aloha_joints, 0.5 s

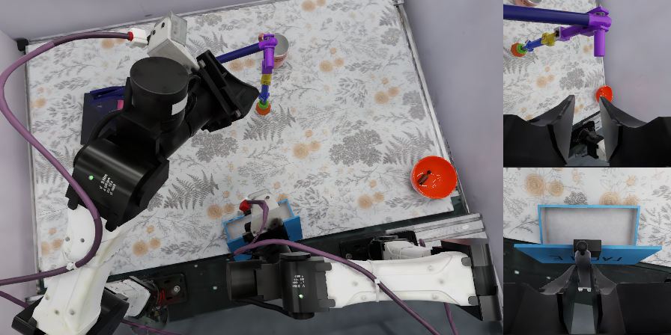R joints 83 87 77 -67 30 70, 91 -13 159, 53 12 -84, 19 -98 -2, 15. L joints -39 99 124 -55 5 -52, 327 -15 397, 63 -60 -49, -11 -70 71, 28. Camera 116 9 883, 18 -3 -98, -18 -98 0
[-0.687, 1.729, 2.168, -0.962, 0.085, -0.914, 0.31, 1.454, 1.524, 1.343, -1.173, 0.524, 1.215, 0.16]

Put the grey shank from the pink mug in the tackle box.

[-0.687, 1.729, 2.168, -0.962, 0.085, -0.914, 0.30, 1.246, 1.629, 1.185, -0.768, 0.467, 0.988, 0.09]
